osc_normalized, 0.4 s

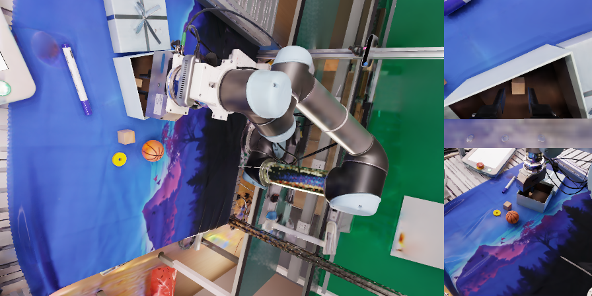R 619 -111 38, 0 0 -100, -1 -100 0, 32. Camera 991 -52 579, -81 11 -58, -59 -17 79

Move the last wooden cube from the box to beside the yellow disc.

[-0.002, -0.001, -0.025, 0.000, 0.000, 0.000, 0.42]
